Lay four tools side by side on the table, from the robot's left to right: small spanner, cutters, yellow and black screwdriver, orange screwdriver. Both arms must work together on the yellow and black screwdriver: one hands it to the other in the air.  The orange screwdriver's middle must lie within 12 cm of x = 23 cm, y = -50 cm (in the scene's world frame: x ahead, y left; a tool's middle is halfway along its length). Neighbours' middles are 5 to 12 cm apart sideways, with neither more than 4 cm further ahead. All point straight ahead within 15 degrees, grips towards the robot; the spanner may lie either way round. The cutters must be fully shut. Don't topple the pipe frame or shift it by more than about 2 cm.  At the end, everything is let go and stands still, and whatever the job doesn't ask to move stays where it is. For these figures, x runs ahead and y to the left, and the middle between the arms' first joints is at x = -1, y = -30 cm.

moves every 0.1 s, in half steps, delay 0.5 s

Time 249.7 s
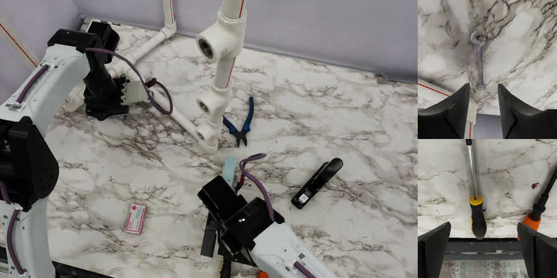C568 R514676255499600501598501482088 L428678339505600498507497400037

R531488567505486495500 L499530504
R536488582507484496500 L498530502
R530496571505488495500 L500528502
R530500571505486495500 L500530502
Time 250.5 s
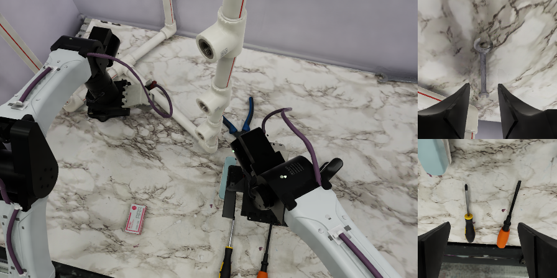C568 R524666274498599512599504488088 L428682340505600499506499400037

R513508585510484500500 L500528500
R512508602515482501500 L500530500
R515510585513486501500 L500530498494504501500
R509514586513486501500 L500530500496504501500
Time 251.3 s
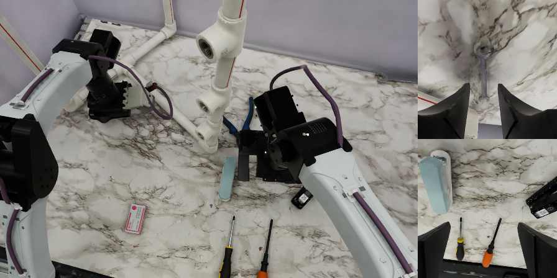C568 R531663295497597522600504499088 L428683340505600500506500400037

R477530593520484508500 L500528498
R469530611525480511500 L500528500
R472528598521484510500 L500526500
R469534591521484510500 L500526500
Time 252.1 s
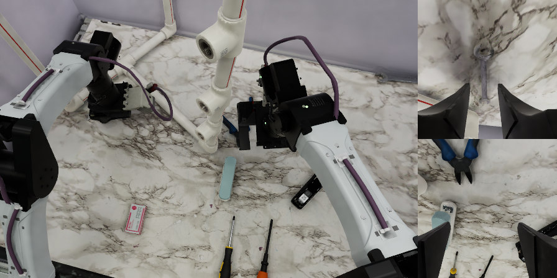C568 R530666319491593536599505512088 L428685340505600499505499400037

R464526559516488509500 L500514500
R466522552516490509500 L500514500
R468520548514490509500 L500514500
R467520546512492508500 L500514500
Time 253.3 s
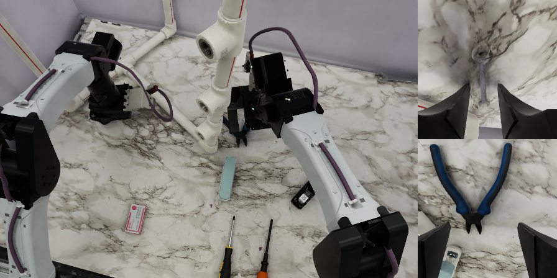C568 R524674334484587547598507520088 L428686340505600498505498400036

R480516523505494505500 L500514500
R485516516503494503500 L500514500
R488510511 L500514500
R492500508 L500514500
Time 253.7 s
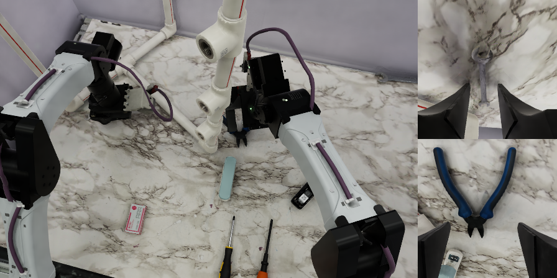C568 R523674335483586547598507521088 L428686340505600498505498400036

R495492505 L500514500
R498492502 L500514500
R500494500 L500514500
R502494500 L500514500
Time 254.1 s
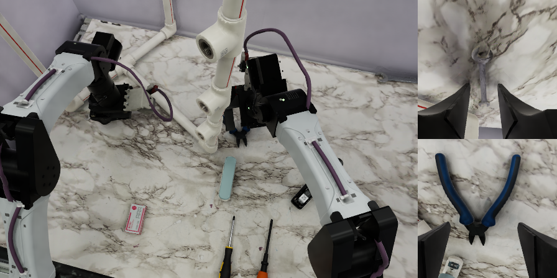C568 R522677337481586548597509522088 L428686340505600498505498400036

R502494500 L500514500
R502494500 L500514500
R502494500 L500514500
R502496498 L500514500
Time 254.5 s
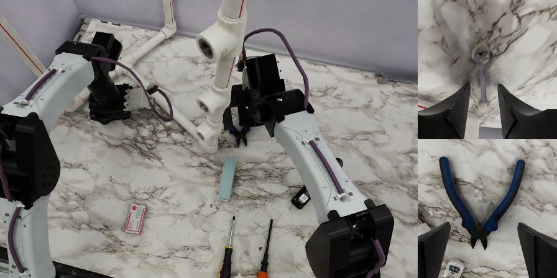C568 R521677338480585548597509524088 L428686340505600498505498400036

R502496498 L500514500
R502496498 L500514500
R502496498 L500514500
R502496498 L500514500
L500514500
L500514500
L500514500
L500514500
L500514500500500500464
L500514500500500500464
L500514498498500500475
L500514500500500500494
L500514500500500500494
L500514500498500500494
R495498497 L500488500
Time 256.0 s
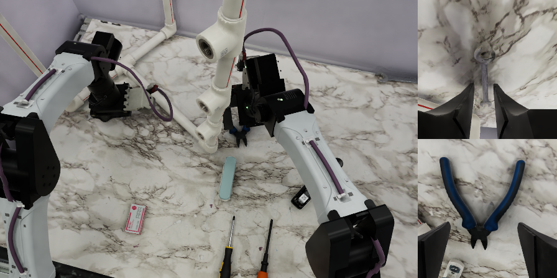C568 R521677338480585548597509524088 L428686340505600499505498400016

R489498496 L500464500
R489502496 L507438486500492500494
R489508496 L516414470500484500494
R493510497 L518406459500480500494
R498516498 L528404443504466499494
R500520498 L542404431510456498494
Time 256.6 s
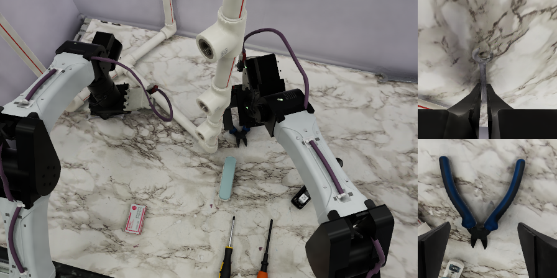C568 R521677337480585548597509524088 L428686340505600498504498400007

R500518500 L541416436510458500494
R498516502 L546432430510454500494
R497512507505502503500 L547448432510450500494
R497512505505502503500 L535460437508454500494
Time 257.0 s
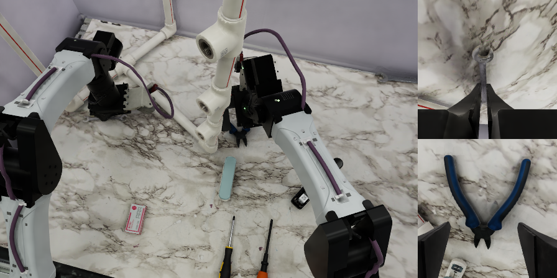C568 R519677337480585548596509525088 L428683337504600494509494401007

R498514502 L539456434510452500494
R499508504 L542452438514448499494
R497502507505502503500 L537454443514452499494
R497500507505502503500 L542454438514452499494
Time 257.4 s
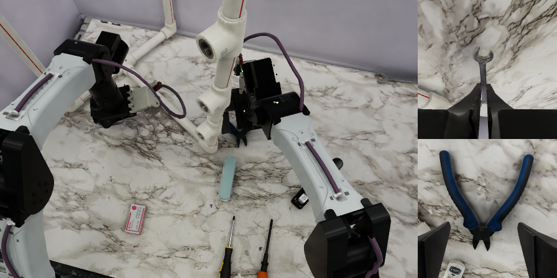C568 R519680336480586547596509525088 L434676328504600496525495403007

R497504507505502503500 L543458435514450499494
R499504504 L538464438513452501494
R498508502 L541466434513450501494
R500508502 L541468434513448501494
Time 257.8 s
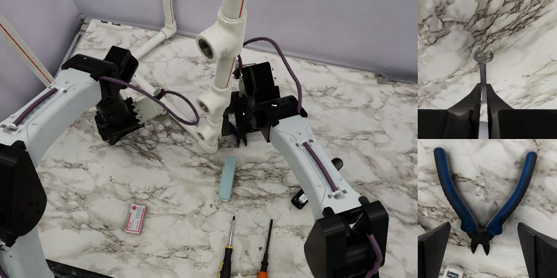C568 R519683336480586547596509525088 L441675315504600494545493411007

R499504504 L535472437513452501494
R499504504 L537472435513450501494
R499504504 L541476434515448501494
R498506502 L537478437513450501494
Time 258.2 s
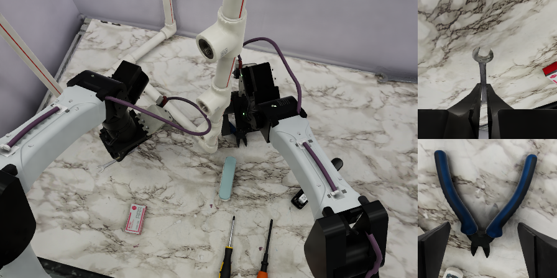C568 R519683336480586547596509525088 L446674306504600496558494419007

R500508502 L540480432513450501494
R500508502 L540482432515448501494
R500510500 L538486432515448501494
R500506502 L540488430512448499494
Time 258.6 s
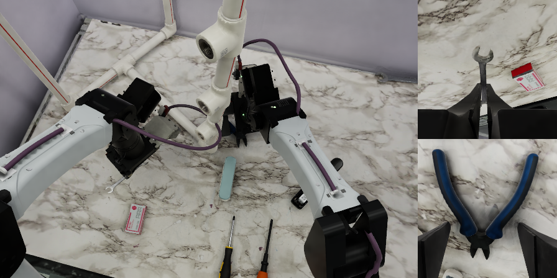C568 R519684337480586548596509525088 L453673294503600497574496433007

R500506502 L542488431514448499494
L543492433512448499494
L541502434512450499494
L537510445514452499494
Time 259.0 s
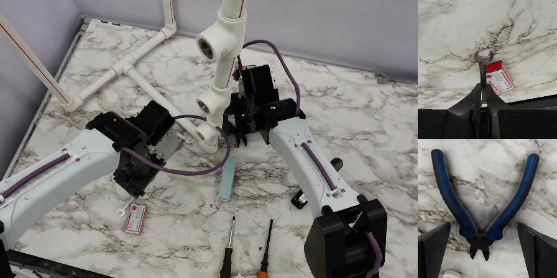C568 R519685337480586548596509525088 L460674282501600497585497447007

L529514455514456499494
L521506475514464497494
L515508495515474495494
L508510508515480495494
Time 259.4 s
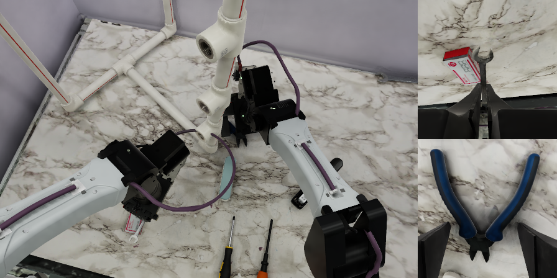C568 R519685337480585548596509525088 L466675272500600498592499461007

R500504498 L504514509513486495494
R500504498 L502510510514490497494
R502504498 L502508510512494497494
R502504498 L502510510512494499494
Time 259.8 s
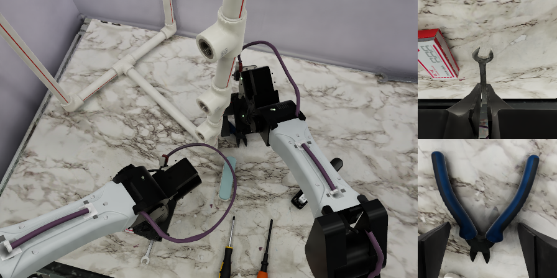C568 R519685337479585549597510524088 L470679263499600498597501476007

R502504498 L500512508510494500494
R500504498 L497514505509494502494
R500504498 L497516505509496502494
R502504498 L497510505509496502516
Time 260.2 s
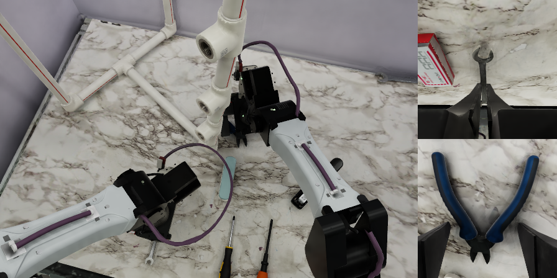C568 R519685337479585549597510524088 L470682263501600500598499480007

R502502498 L497504505509496502516
L497500505509496502514
L495500505509496502500
L495498503507496503500
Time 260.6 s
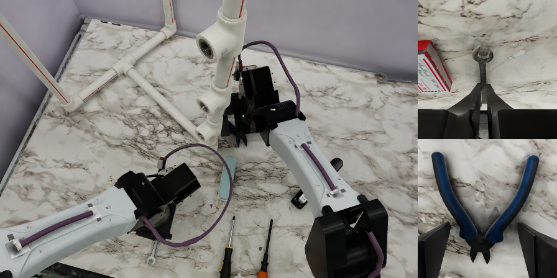C568 R519685337479585549597510524088 L471685264501600501598499480007

L495498503507496503500
L495498503507496503500
L495498503507496503500
L495498503507496503500
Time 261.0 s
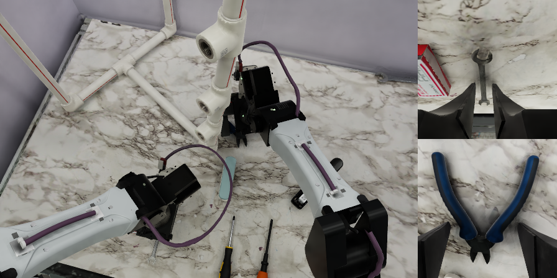C568 R519685337479585549597510524088 L471685264502600501598498480022

L495498503506496501500
L495498503504498501500
L495498503
L495498503
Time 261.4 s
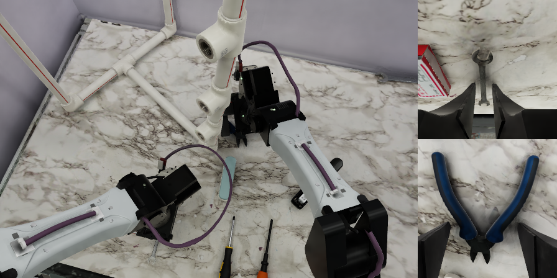C568 R519685337479585549597510524088 L471686264501600502598499481022

L495498503
L495498503
L495498503
L495498503
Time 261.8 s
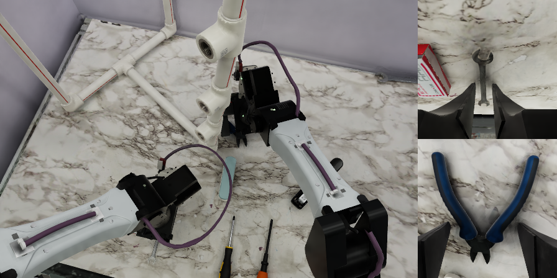C568 R519685337479585549597510524088 L471686264501600502598499481022

L495498503
L495498503
L495498503
L495498503
L497498503
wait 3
R500504498501500496460
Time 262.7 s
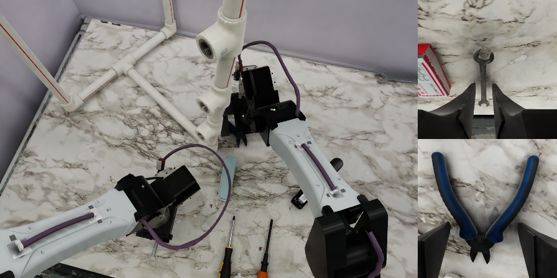C568 R519685337479585549597510524088 L471686264502600503598499482022

R500504498502500491460
R500506500503500485460
R498504502506500480460
R499504504506500482460
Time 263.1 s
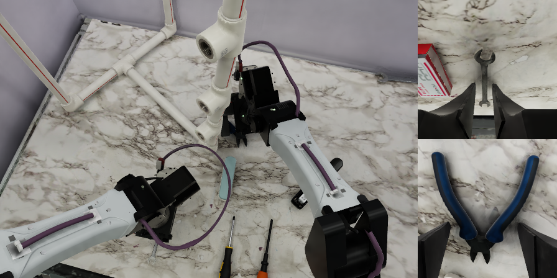C568 R519685337479585549597510524088 L471685264501600504598500482022

R499504504505498485460
R499480504504498491460 L500474502
R499454504503498493490 L498450502
R512418489501488494490 L474422512506500499528
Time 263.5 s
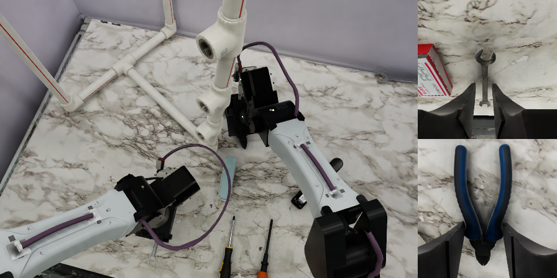C568 R519685336481585549597508523050 L470685264501600504598500482022

R522384481503480495490 L458402525509500494528
R533384472508470498490 L437408532510500492521
R537378465513464501490 L424426535509502494500
R546382465517462504490 L422444529505506497500
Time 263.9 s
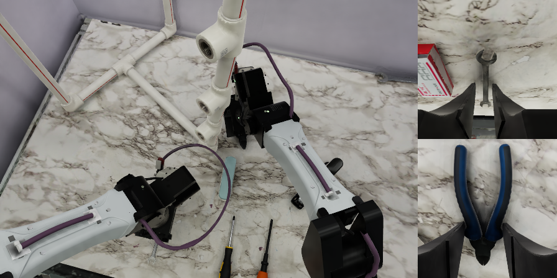C568 R519685335486586549597503523049 L470685264500600504598501482022

R546400465515460503490 L424456527505510497500
R538424467513456503490 L424462527505512497500
R528442467511454502490 L424466527507512496500
R525450454508448500490 L431472523505512497500
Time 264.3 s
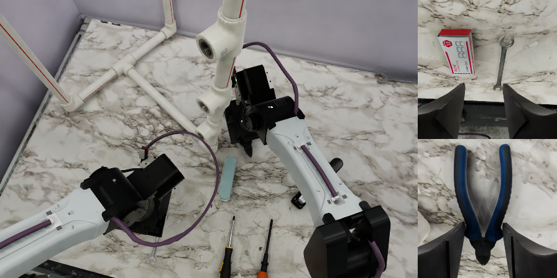C568 R522680328486591539595502531049 L463673269501599511599501485050

R522446452509446502490 L443480519505514495500
R515444468511454504490 L465490510501514496500
R511444475513456503490 L486496503499514494500
R505450478513458503490 L503502497496512493500
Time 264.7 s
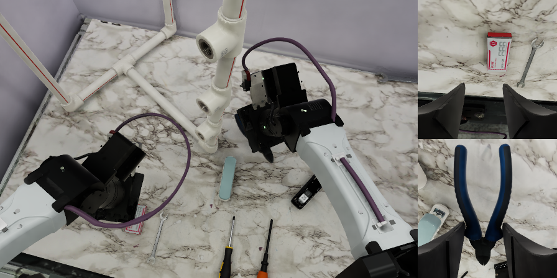C568 R530669319480591536589502545049 L450666274501599517599502487050

R505460474509460502490 L509504496496510493500
R502464481509466504490 L513504495496508493500
R501464487509470504490 L513502495496506491500
R500466492511474504490 L513502495496506491500
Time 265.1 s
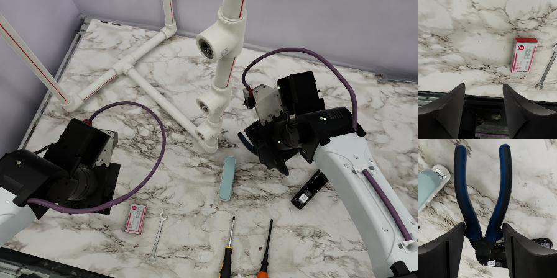C568 R534666310474592528578503562049 L440662278500598521599503487050

R500466492511476504490 L512502497496504493500
R498468492511476506490 L510502498496504493500
R497468497511480506490 L506502499
R497468497511480506490 L504502501
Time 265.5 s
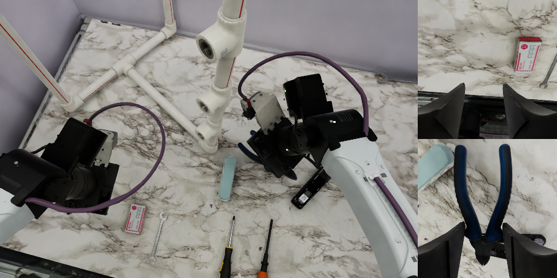C568 R536664305471593522567504574049 L439662278500598521599504484050

R497468497510482506490
R496470499510484506490
R495472503510488506490
R494474510512492508490
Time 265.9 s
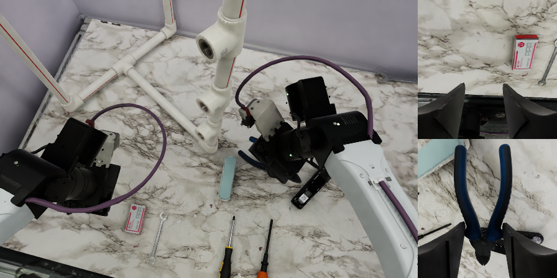C568 R536663302470594518560504580049 L440662278502598520598501482050

R494474511512494508490
R493472514512494508490
R493472514512494508490
R493474516512496508490
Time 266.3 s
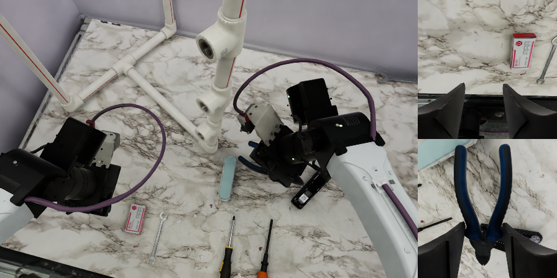C568 R537662300469594515554505584049 L440662277504598519598500481050

R495478515511498506490
R497486515509500504490
R497494513507500503490
R498500511
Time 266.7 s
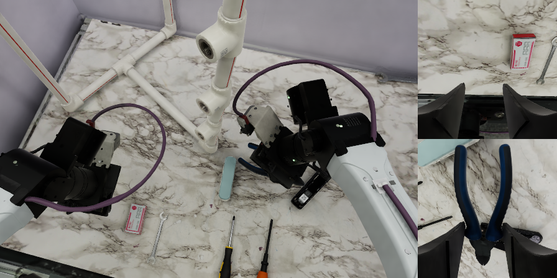C568 R536662299468594515553505585049 L440662278504598519598500481050

R499502506
R501504504
R500504502
hold
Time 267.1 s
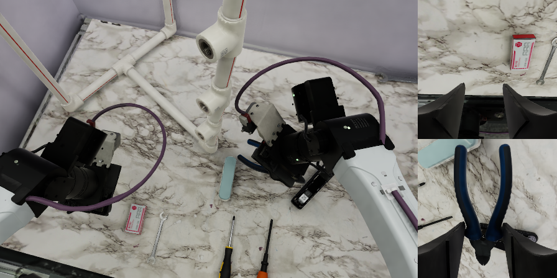C568 R536659300466592518552502586049 L440663278504598519598500481050

R500504500
R500504498
R500504498
R500504498
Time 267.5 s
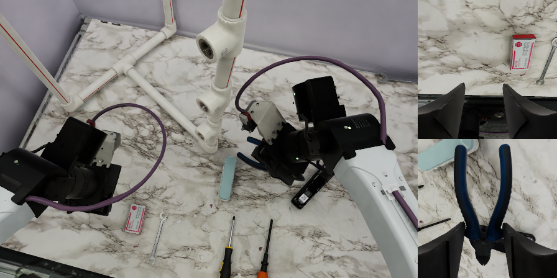C568 R536659301465592519552501586049 L440663278504598519598500481050

R500504498
R500504498
R500504498
R500504498
R500504500
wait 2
R495504489497490497490
R489504478495480495490
R477502462494466493490
R470502447492454490490
R462502437491444488490
R461500433493440487490
R465498432493438485490
R469498435495438485490
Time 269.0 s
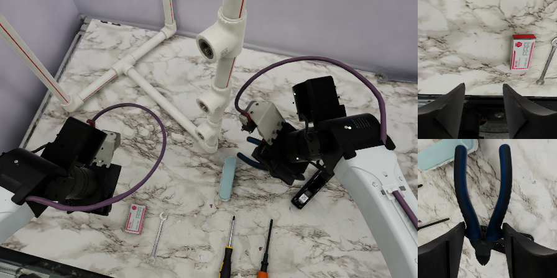C568 R536659301465592518548501588049 L440663278504598519598500481050

R471496433495438485490
R473496434497438484490
R476496436498440482490
R476498436498440482490
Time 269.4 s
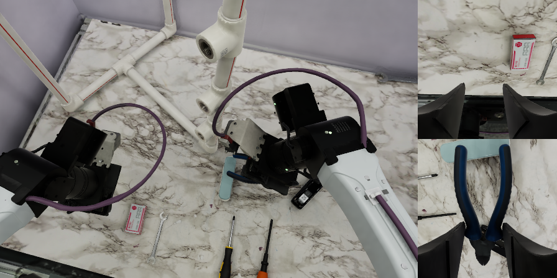C568 R530659295466594508527501596049 L440663278504598519598500481050

R478498435500440480490
R479500433500440480490
R481500432500440480490
R482500434502440479490
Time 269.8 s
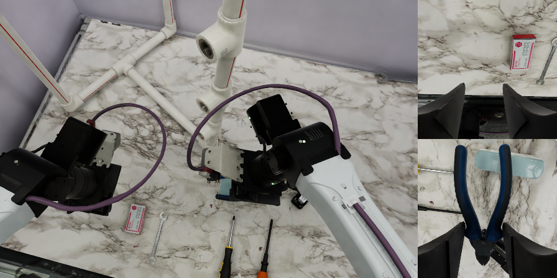C568 R523660288470595499499501600049 L440663278504598519598500481050

R482498438504440481490
R481498441504440481490
R483498442504440481490
R482498445506440482490
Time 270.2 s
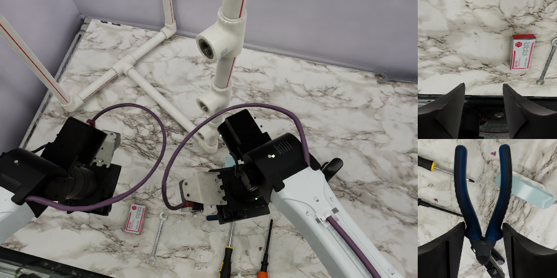C568 R515661281476597493471500596049 L440663278504598519598500481050

R482502447506440480490
R482504447508440482490
R480502453508440482490
R478506456511440483490
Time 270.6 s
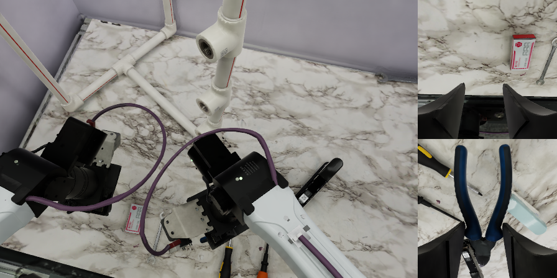C568 R508662275484598490446500584049 L440663278504598519598500481050

R475506460511440485490
R473510463513440485490
R470514466513440485490
R468518468515440486490
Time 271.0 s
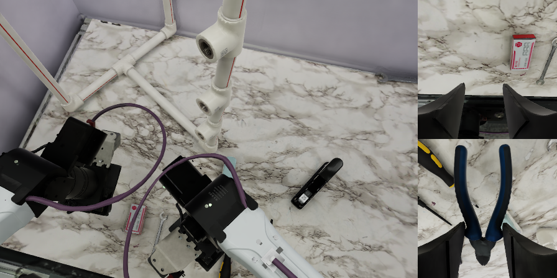C568 R501663268491599490425500566049 L440663278504598519598500481050

R476542477512450487490
R486568483510458488490
R500582502508474488490
R508588519506484489490
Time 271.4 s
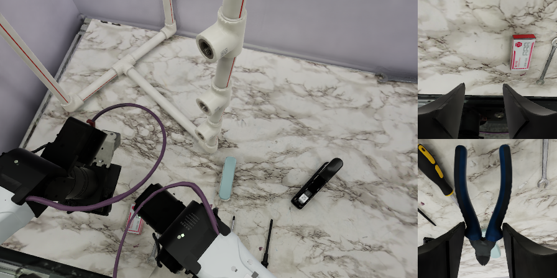C568 R493665262497600494409500542049 L440663278504598519598500481050

R512586526504490489490
R514588528504494489490
R519580520502496489490
R517578513501496487490
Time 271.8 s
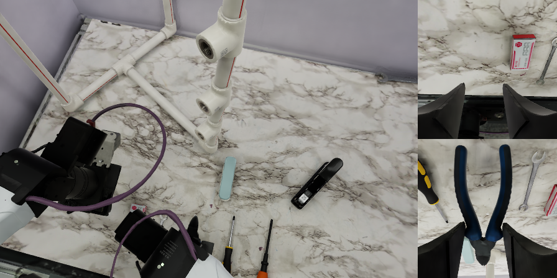C568 R487670257498600498402499520049 L440663278504598519598500481050

R518564506499496488490
R520550500499496486490
R522538497497496486528
R524532497497498486528
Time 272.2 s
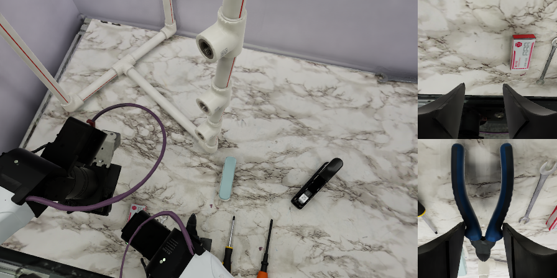C568 R486678260498600500401498516050 L440663278504598519598500481050

R524532497497498486527
R527532494497498484500
R529530494497498484500
R525520494497500486500
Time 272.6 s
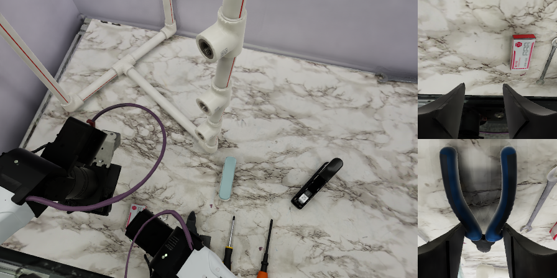C568 R486683261497600501401497515049 L440663278504598519598500481050

R516506497498500492500
R511482495
R509462496
R509426496
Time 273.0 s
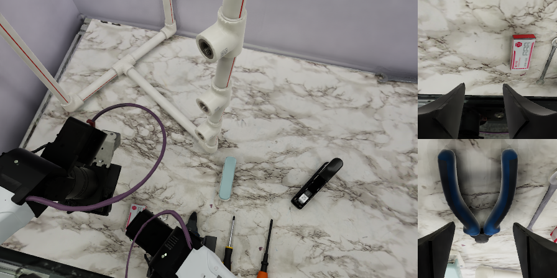C568 R487686261499600501401499515076 L440663278504598519598500481050

R506390499
R495378503
R493380504503500505500
R500408498
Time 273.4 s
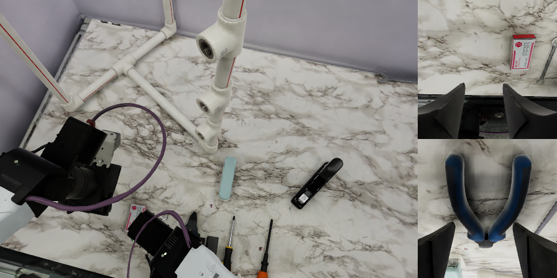C568 R488687261501600501401501514076 L440663278504598519598500481050

R503432495
R500446498504502507500
R494450499504502509500
R490450502505502511500
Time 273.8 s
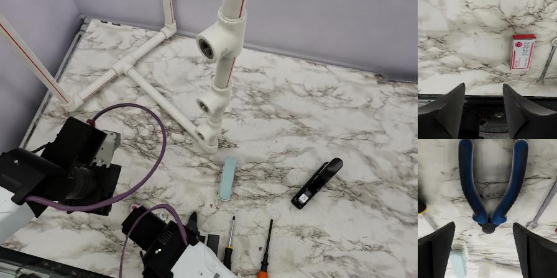C568 R488679262505600499401505514076 L440663278504598519598500481050

R489450505506502511500
R487454505506502511500
R491466504504502509500
R494488501
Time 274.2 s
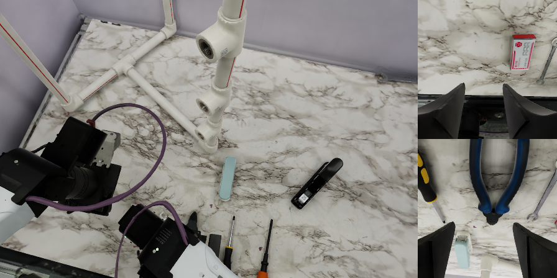C568 R490675261508600498401508514076 L440663278504598519598500481050

R500504498
R500510498
R500510498
R500510498
